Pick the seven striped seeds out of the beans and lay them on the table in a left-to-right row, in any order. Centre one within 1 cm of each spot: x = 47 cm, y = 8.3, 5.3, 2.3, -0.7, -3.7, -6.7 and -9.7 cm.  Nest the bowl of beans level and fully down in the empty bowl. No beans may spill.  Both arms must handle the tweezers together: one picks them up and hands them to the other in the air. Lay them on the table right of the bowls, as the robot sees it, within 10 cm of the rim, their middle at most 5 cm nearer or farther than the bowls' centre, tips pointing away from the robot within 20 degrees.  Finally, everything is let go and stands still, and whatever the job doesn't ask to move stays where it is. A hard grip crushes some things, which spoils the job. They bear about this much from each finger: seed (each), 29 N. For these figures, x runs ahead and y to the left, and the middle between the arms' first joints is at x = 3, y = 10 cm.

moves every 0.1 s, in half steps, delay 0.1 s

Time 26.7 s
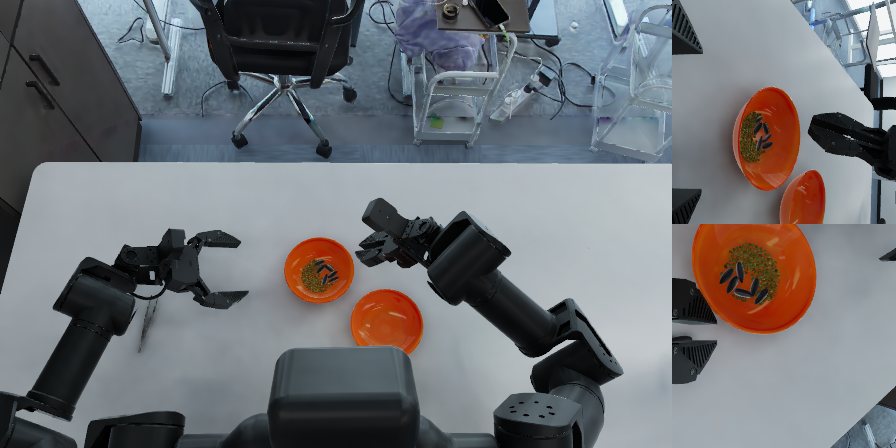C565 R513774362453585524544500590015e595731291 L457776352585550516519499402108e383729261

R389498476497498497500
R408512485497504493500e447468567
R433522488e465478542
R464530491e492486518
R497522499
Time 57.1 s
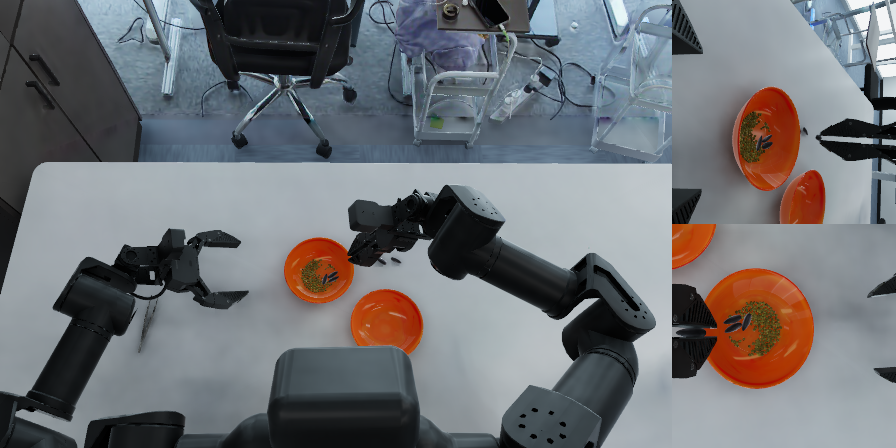C565 R511768356453588498495499600008e604713301 L457776352585550516519499402108e383729261

R579516513499544498500
R583516514500546500500
R588520516500548500500
R590526515498550501500
R567542510498538501500
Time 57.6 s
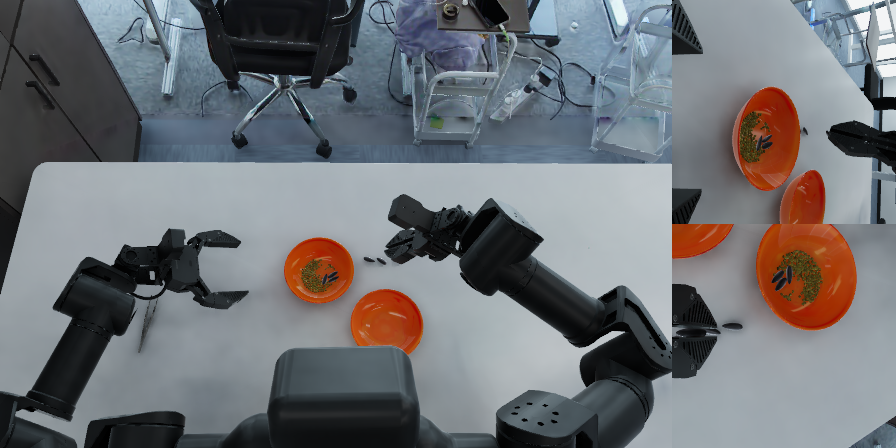C565 R532772361458589518536498593008e610717290 L457776352585550516519499402108e383729261

R545556504499528503500
R518556497497514503500
R504550494
R497532499
R497524497
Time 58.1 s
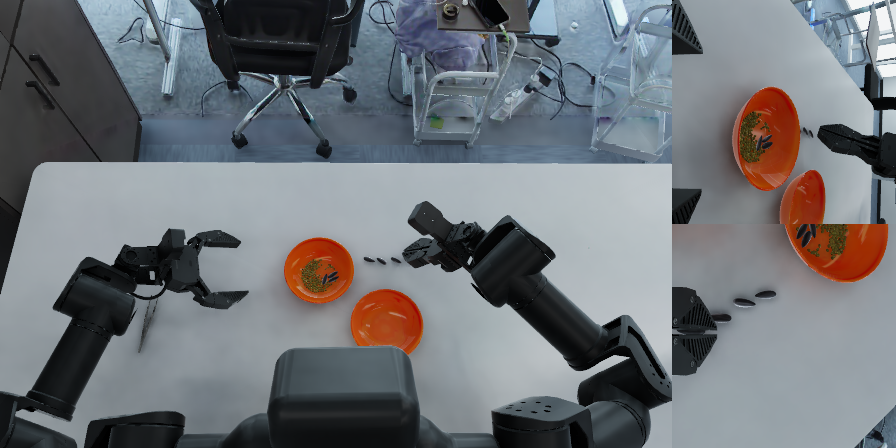C565 R540784363460588524551499586003e611724281 L457776352585550516519499402108e383729261

R498510501500500500511
R497504499500500500511
R498502501500500500509
hold
hold
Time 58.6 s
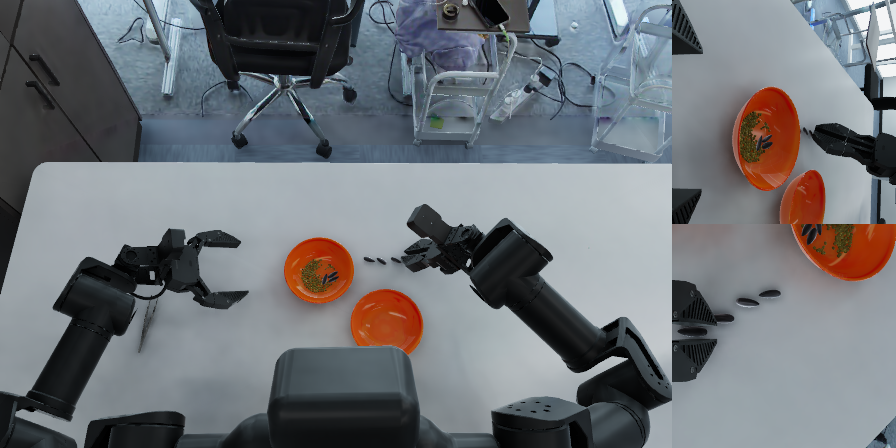C565 R540786362460589524551499586012e610724280 L457776352585550516519499402108e383729261

hold
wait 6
R498482501
R498466501500496500500
R496448501503478501500
R503444501502462499500
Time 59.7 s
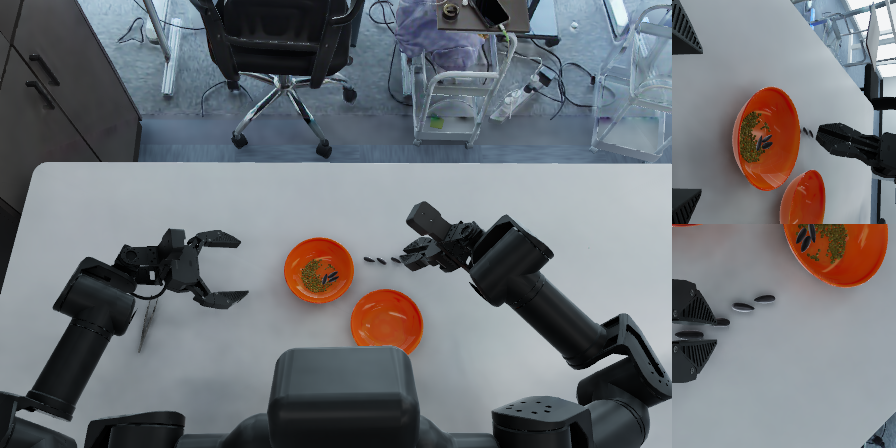C565 R539782362458588522547501588013e611722282 L457776352585550516519499402108e383729261

R501452502501454497500
R492462501502452499500
R473476496502452499500
R458484491502452499500
R438490486500450500500
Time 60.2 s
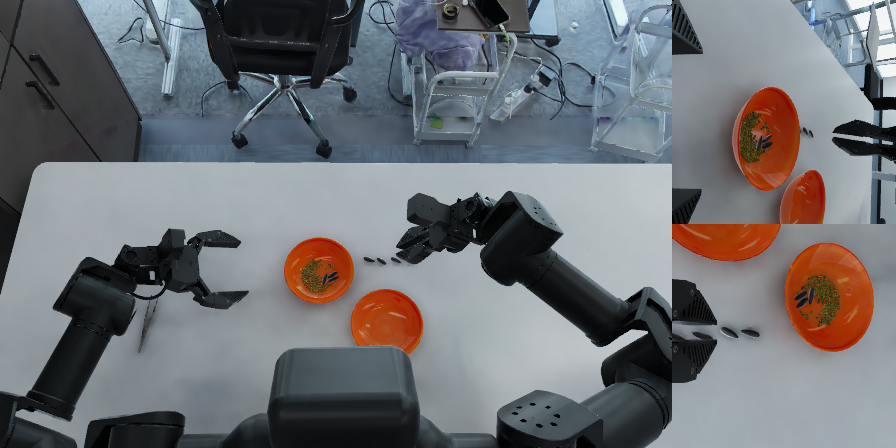C565 R534772360453588503506500600013e615711290 L457776352585550516519499402108e383729261

R432496486500450500500
R431498485501450502500
R434500486501450502500
R436500487500450500500
R434498486500450500500
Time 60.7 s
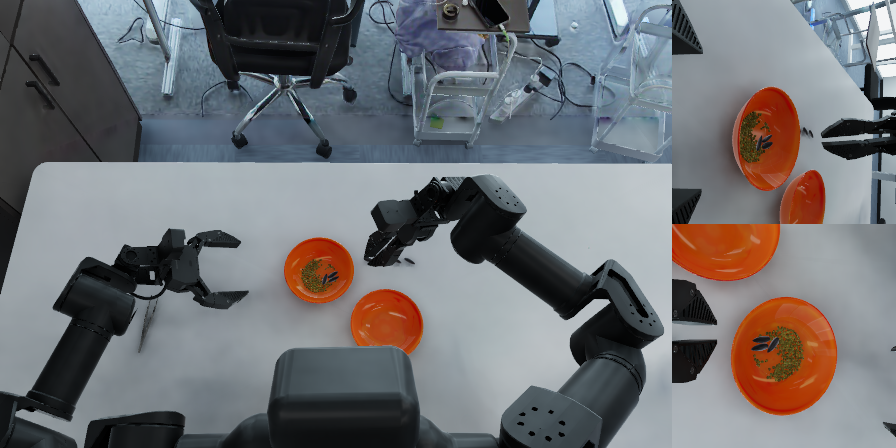C565 R518771355456588481460500592013e604712301 L457776352585550516519499402108e383729261

R432498486499450503500
R432500486499450503500
R435500488501450502500
R435500488501450502500
R444510490500458500500
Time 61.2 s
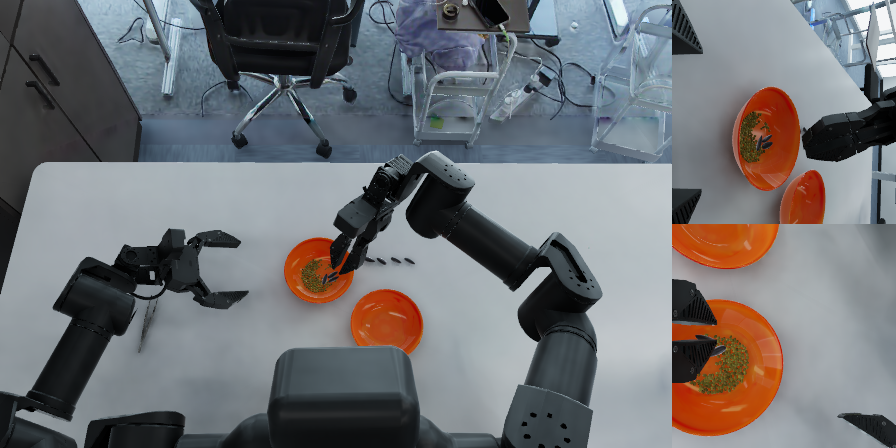C565 R501771351468587462423500563013e585713314 L457776352585550516519499402108e383729261

R454520493500464500500e422474536
R474528495500480500500e456474524
R495532504
R503522501
R499508498
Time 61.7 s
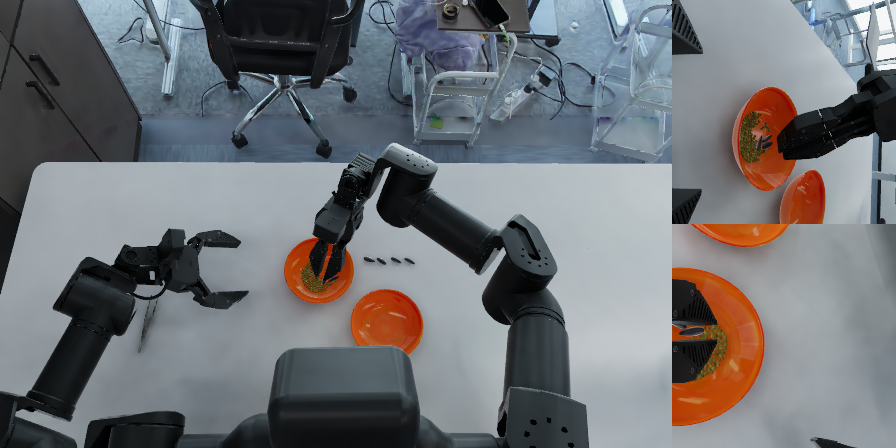C565 R494776349477587457411499546013e571710320 L457776352585550516519499402108e383729261

hold
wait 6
R498514501
R498530501
R499536498
R501534497e491496504
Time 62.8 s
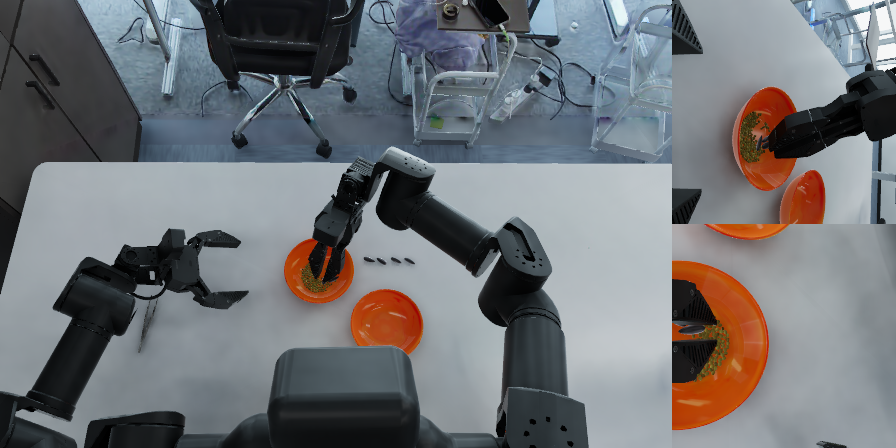C565 R493780349477587457411499546013e570711320 L457776352585550516519499402108e383729261

R502526499e494490507
R506518504
R501510504
R501508502
R501506502500502500493
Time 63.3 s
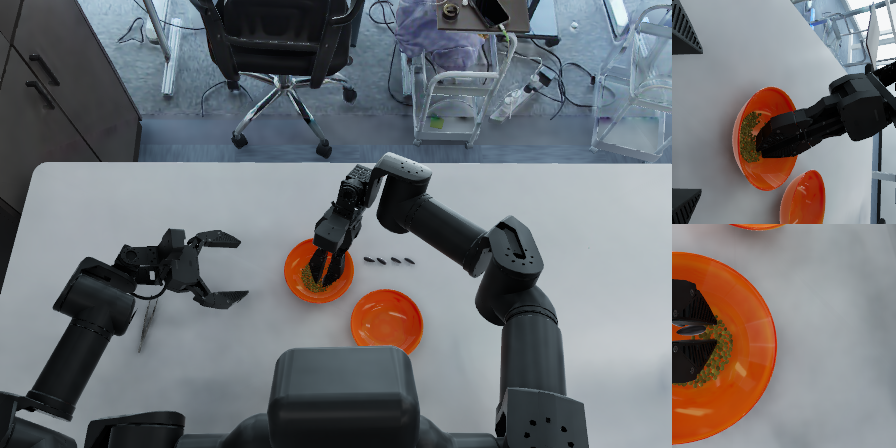C565 R493786349477587456411499546013e568711320 L457776352585550516519499402108e383729261

R501504502500502500493e500492504
R503504501500500500495e500492504
R507504501
R507504501
R507502501
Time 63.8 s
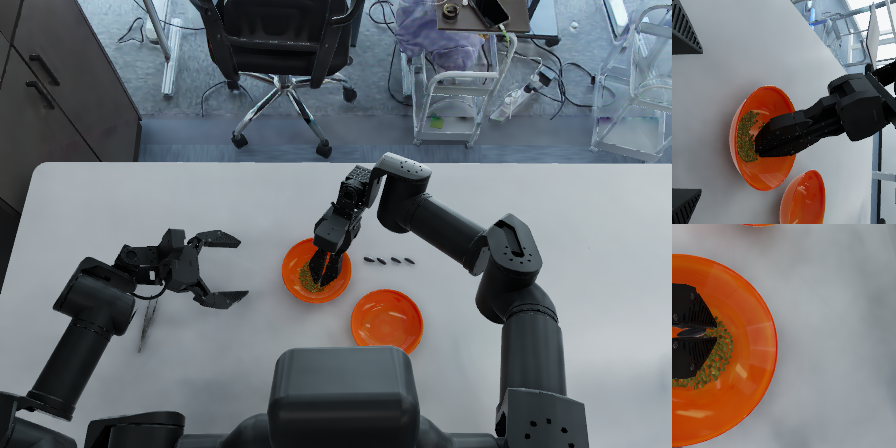C565 R492786349475586456411498546008e568710321 L457776352585550516519499402108e383729261

R505488502501504497500
R505474502499506498500
R503456503500522500500
R500446504502538499500
R504444505504546499500
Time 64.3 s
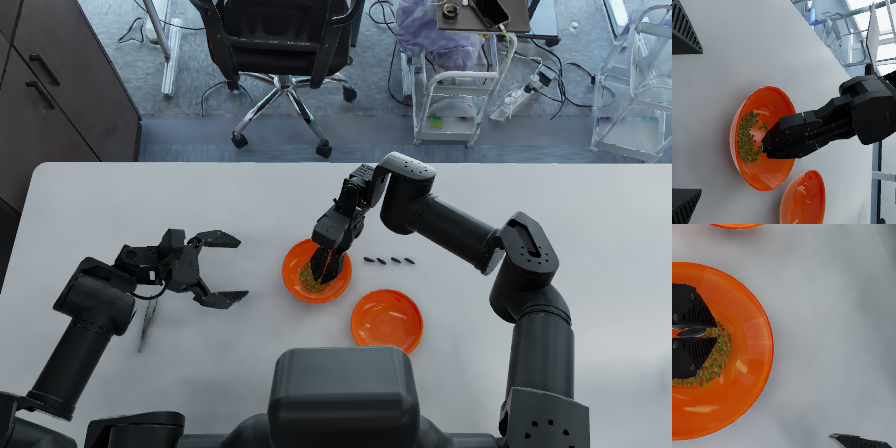C565 R493781349472587459418500557008e575708320 L457776352585550516519499402108e383729261

R505446502502548499500
R517454504502548499500
R525460509502548499500
R539472512502550499500
R546482514502550499500
